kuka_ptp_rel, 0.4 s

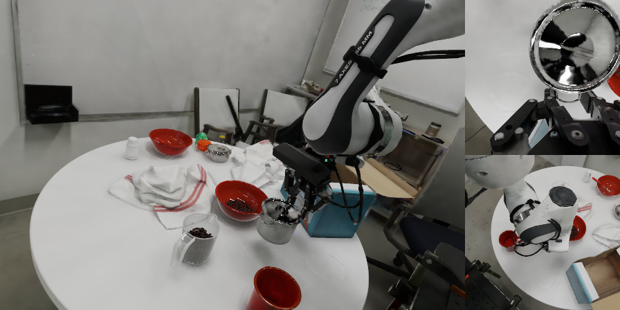R joints 2 35 -8 -136 22 171 71, 471 -93 109, 1 -1 -100, 99 -13 2, 35. Camera 247 497 485, 57 -71 -41, -69 -69 24

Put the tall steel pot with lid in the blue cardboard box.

PTP_REL {A1 -2.66, A2 -6.03, A3 -3.04, A4 1.82, A5 -5.88, A6 -7.61, A7 -9.87}
GRIP(0.0)
